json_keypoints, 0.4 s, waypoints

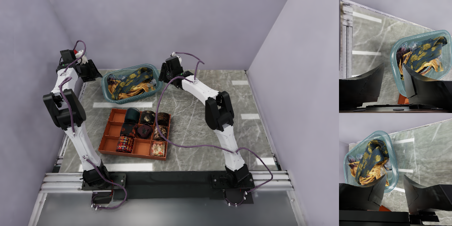R 559 27 121, 74 32 -58, 7 -91 -41, 46. L 563 424 127, 70 -19 -69, 9 -93 35, 48. Camera -119 10 858, 51 -2 -86, -1 -100 2
{"right": {"points": [469.9, -11.9, 191.0, 556.9, 57.1, 134.6, 561.6, -3.3, 107.2]}, "left": {"points": [478.7, 446.3, 209.4, 565.7, 392.1, 138.4, 559.6, 455.2, 115.0]}}

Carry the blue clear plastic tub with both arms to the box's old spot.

{"right": {"points": [477.1, 7.7, 151.0, 566.8, 73.2, 94.9, 569.2, 13.3, 67.6]}, "left": {"points": [498.1, 436.6, 166.7, 584.7, 382.3, 95.6, 579.3, 444.3, 72.6]}}
